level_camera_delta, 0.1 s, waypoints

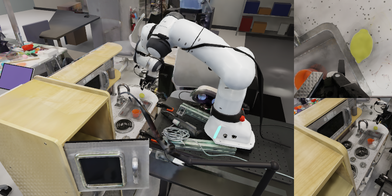R -12 759 1256, -32 94 15, 74 15 65, 63. Camera 857, 0 56 83, 100 0 0

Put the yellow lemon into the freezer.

R483548508489522492499
